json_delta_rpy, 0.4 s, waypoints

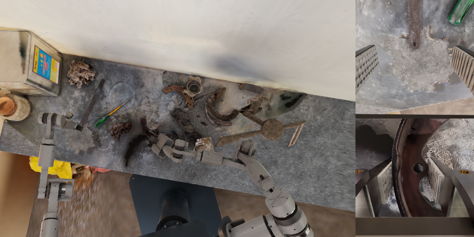R 408 9 44, 44 33 -83, 68 -73 8, 34. L 571 382 112, 1 0 -100, -65 -76 -1, 78. Camera 318 -123 1488, 10 -2 -99, -26 -97 -1

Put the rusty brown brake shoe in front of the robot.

{"right": {"position": {"x": 154.0, "y": -2.7, "z": 5.6}, "rotation": {"roll": -6.1, "pitch": -4.9, "yaw": 9.5}, "grip": 0.00}, "left": {"position": {"x": 0.0, "y": -0.1, "z": 0.0}, "grip": 1.00}}
